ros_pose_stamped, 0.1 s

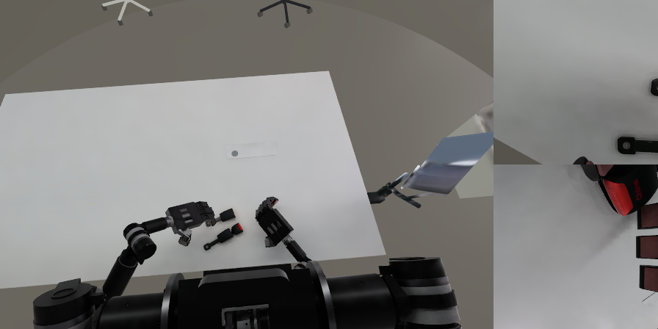R 375 -148 26, 24 61 -76, 97 -23 12, 69, tips -28 91 161, -17 162 187, -21 185 162, -19 204 134. L 314 251 147, -63 -48 -62, -74 10 67, 117, tips -34 -92 163, 51 -217 211, 52 -241 184, 46 -261 153. Camera 50 -15 1438, 42 -2 -91, -8 -100 -2
right_pose: {position: {x: 0.3752, y: -0.1481, z: 0.0265}, orientation: {x: -0.722, y: -0.598, z: -0.304, w: 0.169}}
right_gripper: {position: 0.0685}
right_thumb: {thumb_x: -0.0275, thumb_y: 0.0910, thumb_z: 0.1609}
right_index: {index_x: -0.0172, index_y: 0.1620, index_z: 0.1871}
right_middle: {middle_x: -0.0212, middle_y: 0.1847, middle_z: 0.1625}
right_ring: {ring_x: -0.0185, ring_y: 0.2037, ring_z: 0.1341}
left_pose: {position: {x: 0.3144, y: 0.2506, z: 0.1467}, orientation: {x: 0.666, y: -0.604, z: -0.081, w: 0.430}}
left_gripper: {position: 0.1172}
left_thumb: {thumb_x: -0.0344, thumb_y: -0.0915, thumb_z: 0.1630}
left_index: {index_x: 0.0505, index_y: -0.2168, index_z: 0.2111}
left_middle: {middle_x: 0.0518, middle_y: -0.2414, middle_z: 0.1836}
left_ring: {ring_x: 0.0465, ring_y: -0.2614, ring_z: 0.1533}

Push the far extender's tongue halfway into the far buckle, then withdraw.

right_pose: {position: {x: 0.3753, y: -0.1478, z: 0.0372}, orientation: {x: -0.722, y: -0.598, z: -0.305, w: 0.168}}
right_gripper: {position: 0.0679}
right_thumb: {thumb_x: -0.0269, thumb_y: 0.0911, thumb_z: 0.1607}
left_pose: {position: {x: 0.3143, y: 0.2506, z: 0.1467}, orientation: {x: 0.667, y: -0.603, z: -0.080, w: 0.430}}
left_gripper: {position: 0.1168}
left_thumb: {thumb_x: -0.0342, thumb_y: -0.0916, thumb_z: 0.1631}
left_index: {index_x: 0.0505, index_y: -0.2169, index_z: 0.2112}
left_middle: {middle_x: 0.0521, middle_y: -0.2408, middle_z: 0.1831}
left_ring: {ring_x: 0.0468, ring_y: -0.2616, ring_z: 0.1534}
